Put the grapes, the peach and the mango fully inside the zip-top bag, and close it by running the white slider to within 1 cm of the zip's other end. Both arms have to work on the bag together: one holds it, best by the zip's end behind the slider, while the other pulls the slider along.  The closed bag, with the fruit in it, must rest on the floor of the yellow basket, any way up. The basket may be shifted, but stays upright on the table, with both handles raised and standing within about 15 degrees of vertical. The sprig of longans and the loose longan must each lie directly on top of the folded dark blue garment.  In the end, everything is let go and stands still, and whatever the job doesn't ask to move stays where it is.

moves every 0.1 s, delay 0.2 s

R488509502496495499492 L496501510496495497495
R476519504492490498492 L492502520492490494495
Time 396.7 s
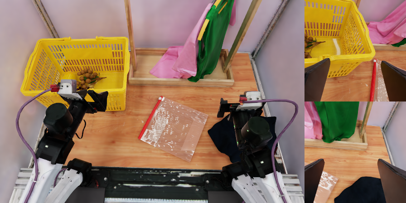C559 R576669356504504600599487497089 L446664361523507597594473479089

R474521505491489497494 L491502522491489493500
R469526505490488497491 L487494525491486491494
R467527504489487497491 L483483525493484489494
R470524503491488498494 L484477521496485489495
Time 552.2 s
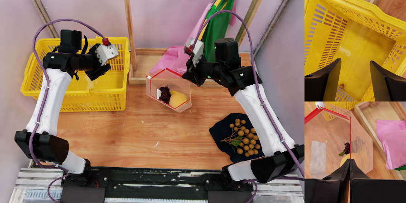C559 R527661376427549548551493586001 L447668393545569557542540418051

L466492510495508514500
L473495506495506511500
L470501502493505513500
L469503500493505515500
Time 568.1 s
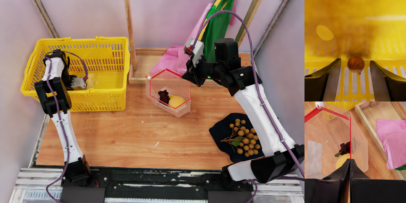C559 R527661376427549547551494586001 L372740410481598497501497400051

hold
hold
hold
hold
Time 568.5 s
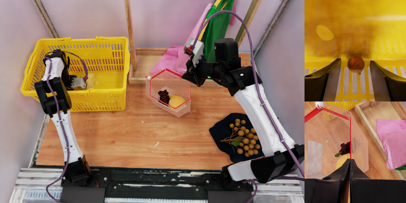C559 R527661376427549547551494586001 L372740410481598497501497400051

hold
hold
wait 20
L499500500500500500460
L500500500500500500460
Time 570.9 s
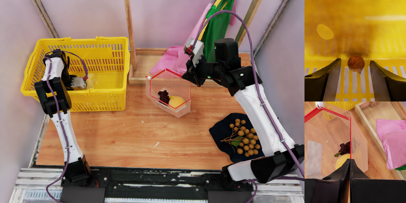C559 R527661376427549547551494586001 L372740410480598497501497400051

L500500500500500500470
L500500501500500500484
L500500500500500500484
L500500500500500500484
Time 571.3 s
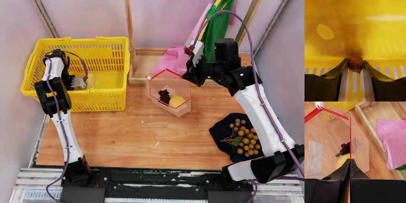C559 R527661376427549547551494586001 L372740410480598497501497400027

L504478500500500499490
L509455500501499499490
L518437500504499498490
L526431496505499497490
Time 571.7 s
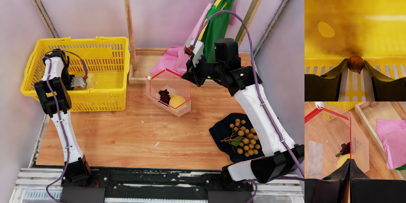C559 R527661376427549547551494586001 L372737410480598498501498400027

L527454491501500496490
L521477493499500496490
L512500493496499497490
L506513493495499497490
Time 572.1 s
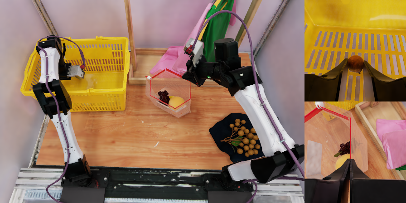C559 R527661376427549547551494586001 L376716412480598506501507400027

L504513496496499498490
L504513498497499498490
L503512498497500498490
L503512499497500498490
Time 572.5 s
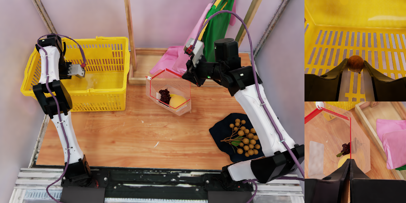C559 R527661376427549547551494586001 L377714411481598505502506400027

L503511499
L502511499
L501509500
L501505500
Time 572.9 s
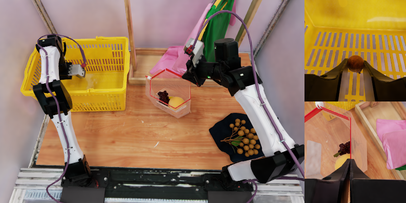C559 R527661376427549547551494586001 L378716410483598504503504400027

L501502500
hold
hold
L514481500505500499490
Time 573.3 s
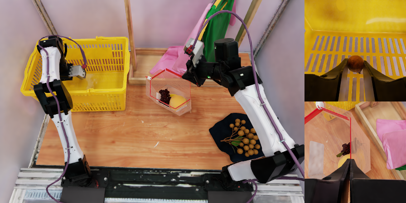C559 R527661376427549547551494586001 L378717410483598503503503400027

L528462501510499496490
L542444501515499494490
L549425502520498493490
L535435499517498495490
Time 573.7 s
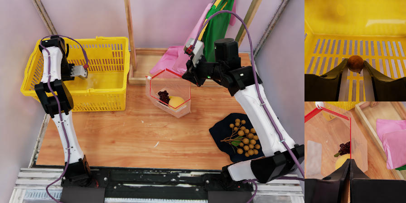C559 R527661376427549547551494586001 L382717411485599503502504400027

L535439495516497493490
L537444495515497491490
L548443493515497487490
L559435492518499484490
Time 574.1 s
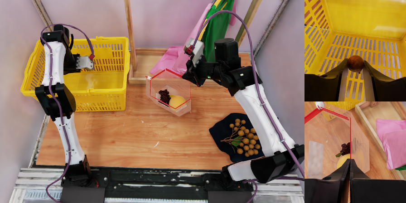C559 R527661376427549547551494586001 L396700411491598517504518402027

L545443493516499487490
L538448490515499487490
L533456491513498486490
L537460491512499485490
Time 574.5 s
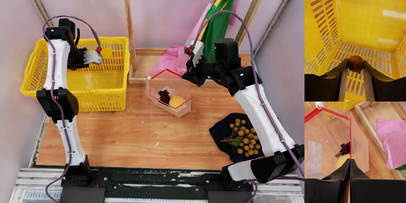C559 R527661376427549547551494586001 L411688410503596527506527404027

L532466492510500487490
L536464491510501487490
L537464490510500486490
L541461489510500484490
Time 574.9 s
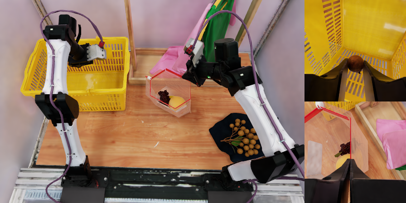C559 R527661376427549547551494586001 L420682408513593533510532406027

L534464490510500486490
L535463489509500486490
L536462489509500485490
L541461488509500483490
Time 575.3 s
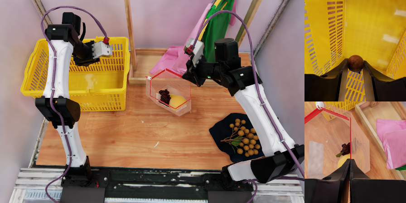C559 R527661376427549547551494586001 L430677406523590536513534407027

L533463491509500486490
L532462484510499486490
L532463479510498485490
L534467476509498485490
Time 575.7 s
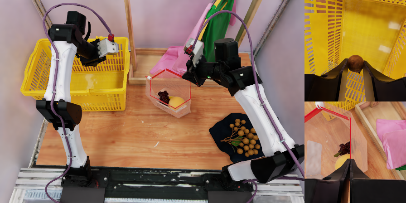C559 R527661376427549547551494586001 L440673403533587536517532407027

L534473472507497484490
L532481472505496485490
L529489469503495485490
L528491467503495486490
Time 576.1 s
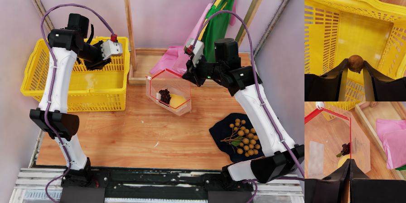C559 R527661376427549547551494586001 L449668393541583538522532408027

L527491467503494486490
L526490467503494486490
L520489479504495488490
L520491479503495488490
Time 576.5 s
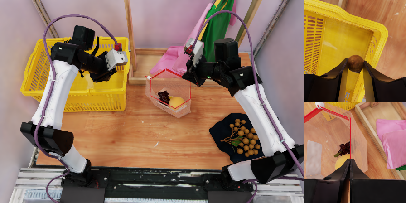C559 R527661376427549547551494586001 L456670380546581536529524407027

L521493477502494487490
L525497469501494487490
L520493476503496488490
L520491477503495488490
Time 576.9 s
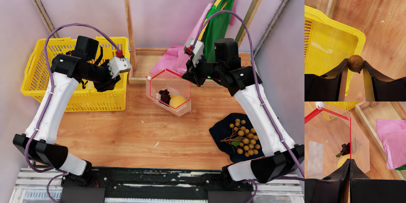C559 R527661376427549547551494586001 L462672370551579535535518408027

L520493478503494488490
L524499471500494487490
L519496479502494489490
L517494481502492489490
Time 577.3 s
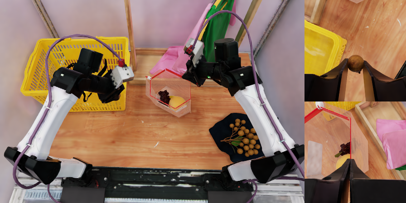C559 R527661376427549547551494586001 L469674357557576532538511408027

L519495481502492489490
L523500474501492489490
L518497483502493490490
L521497488503492490490
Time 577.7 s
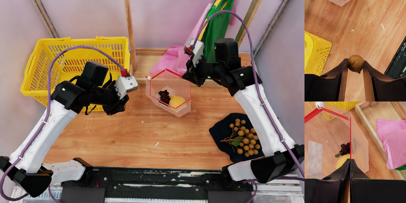C559 R527661376427549547551494586001 L474676347560574531541504409027

L526500492504492489490
L532507489503493490490
L537509491504494490490
L539507499506493489490
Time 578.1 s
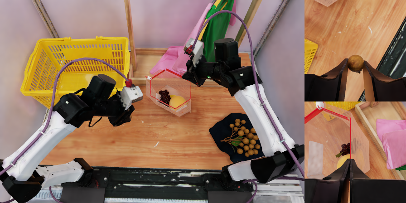C559 R527661376427549547551494586001 L481681338563572529543500410027

L543508504507494489490
L533501509507494490490
L536502511507494490490
L539505511507495491490
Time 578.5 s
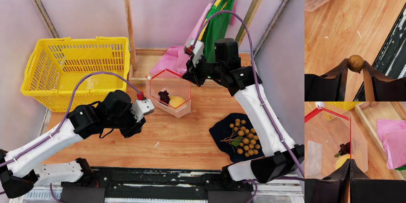C559 R527661376427549547551494586001 L490687332564571529542498409027

L545511506506497491490
L537508507505497492490
L538506508506497491490
L540504507507497490490
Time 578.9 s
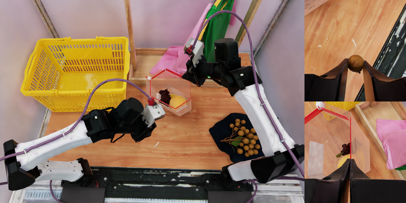C559 R527661376427549547551494586001 L498692331565570529542499409027

L547509504507498490490
L539507505506498491490
L539507506505497490490
L541504507506497489490
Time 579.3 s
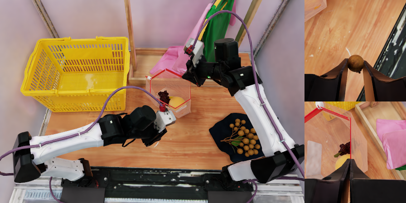C559 R527661376427549547551494586001 L508699329566569529540500409027

L547508504506498489490
L539506504505498490490
L539506505505498490490
L541503507505497490490
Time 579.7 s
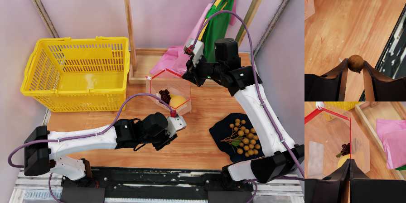C559 R527661376427549547551494586001 L518705328567568529539500408027

L548506506505498490490
L540501506504498490490
L545492511504498489490
L552482516504499487490
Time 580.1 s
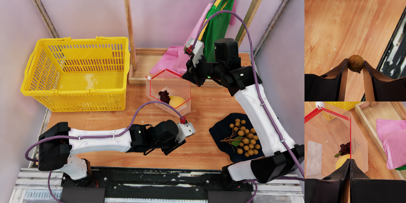C559 R527661376427549547551494586001 L525715326566570528538501408027

L562483519504500488490
L550484516504500489490
L547487517503500492490
L547486519503501493490
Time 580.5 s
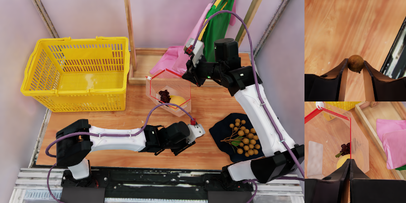C559 R527661376427549547551494586001 L536720328566570528538501407027

L556486523502502494490
L543489520502502495490
L538494520502503498490
L537496523502502499490
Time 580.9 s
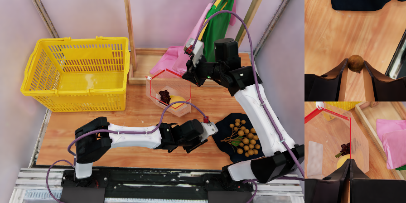C559 R527661376427549547551494586001 L548722331567570526537500407027

L545495527502502499490
L537494525502502498490
L529496522502502499490
L524493520502502499490
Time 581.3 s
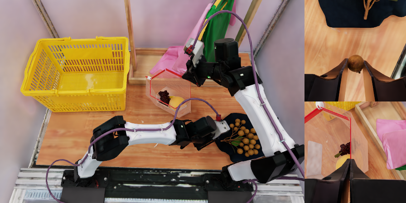C559 R527661376427549547551494586001 L559725334565572523534500406027

L527490521502502498490
L524490520502501497490
L519491519502501497490
L515491518502500497490
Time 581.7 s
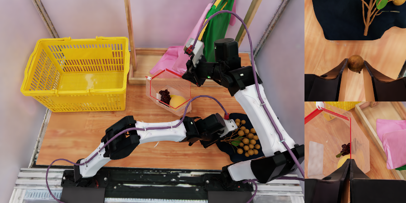C559 R527661376427549547551494586001 L566728336563575521532500405027

L516489518503500497490
L516488518503500496490
L516487518503501496490
L515488518503501496490
